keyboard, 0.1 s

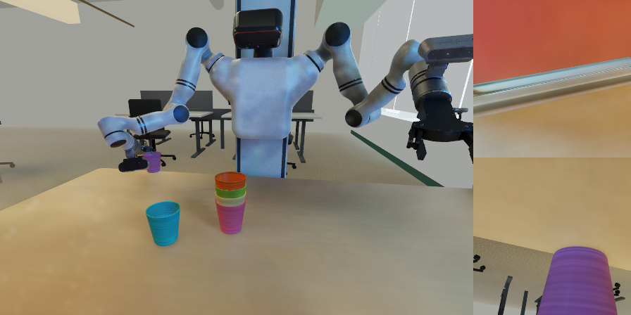R -410 255 955, -12 43 89, -97 12 -19, 63. L 345 92 356, -34 55 -77, -91 3 42, 64. Camera 341, 0 28 96, 100 0 0

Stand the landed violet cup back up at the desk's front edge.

R> d1 r6 s8
